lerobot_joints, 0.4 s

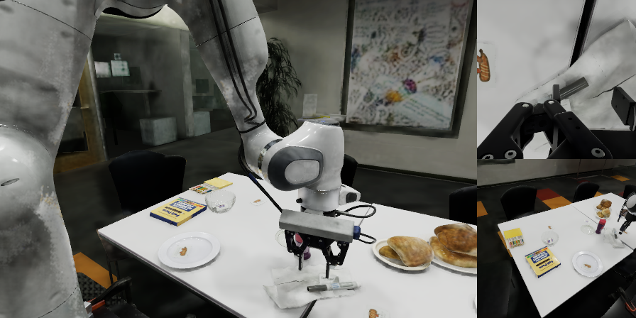R joints -24 23 -7 -133 7 156 -46, 437 -272 77, -1 1 -100, -12 99 1, 58. Camera -108 -440 509, 79 54 -28, 56 -83 -3
{"j1.pos": -24.2, "j2.pos": 23.0, "j3.pos": -6.9, "j4.pos": -133.0, "j5.pos": 7.4, "j6.pos": 155.8, "j7.pos": -45.6, "grip.pos": 66}

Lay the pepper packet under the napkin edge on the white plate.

{"j1.pos": -30.2, "j2.pos": 29.9, "j3.pos": -8.0, "j4.pos": -120.8, "j5.pos": 7.9, "j6.pos": 149.9, "j7.pos": -50.7, "grip.pos": 66}
